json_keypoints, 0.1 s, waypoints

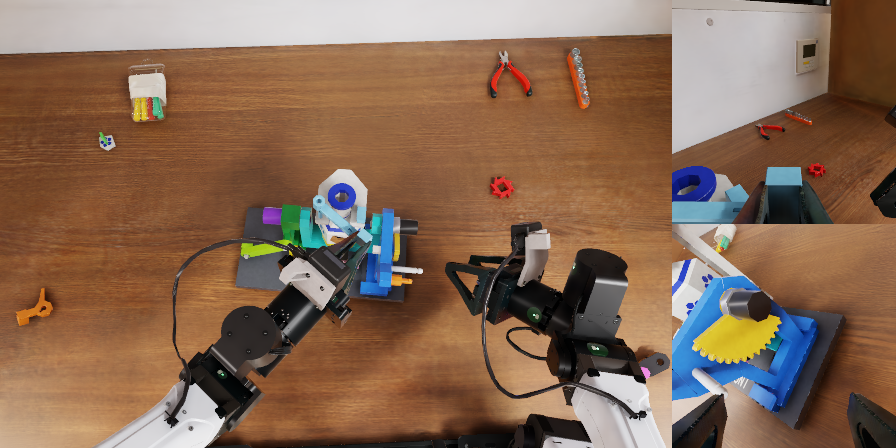R 260 -167 133, 62 65 -44, 34 -73 -59, 61. L 261 -8 247, 71 -71 2, -70 -71 -2, 15. Camera 33 35 906, 36 -2 -93, -4 -100 1
{"right": {"points": [185.5, -244.8, 186.3, 246.7, -137.7, 157.4, 274.1, -196.9, 109.5]}, "left": {"points": [176.3, 77.0, 244.1, 249.1, -19.9, 246.3, 273.7, 4.8, 246.9]}}

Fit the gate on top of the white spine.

{"right": {"points": [184.6, -244.2, 185.5, 246.2, -137.2, 156.9, 273.5, -196.9, 108.7]}, "left": {"points": [174.7, 76.3, 235.0, 251.9, -15.9, 241.0, 266.1, -1.8, 241.1]}}
